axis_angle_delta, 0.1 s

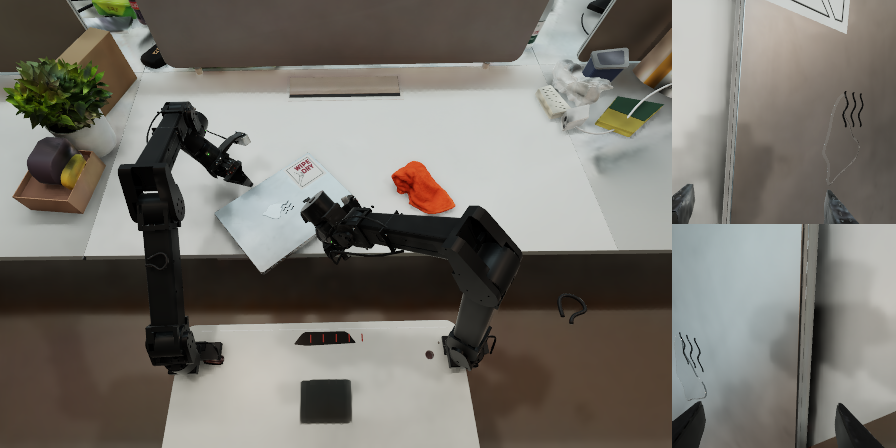R 299 13 62, 49 29 -82, -65 -51 -56, 62. L 447 213 59, -17 -63 -75, -63 -52 58, 62. Camera -122 -23 871, 47 -1 -88, -2 -100 0

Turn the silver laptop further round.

right position: 0.5 -0.1 0.4; rotation: 0.00 -0.64 -0.77 1.5; gripper: 6.2
left position: -0.1 -0.1 0.4; rotation: -0.95 0.24 0.20 0.8; gripper: 6.1
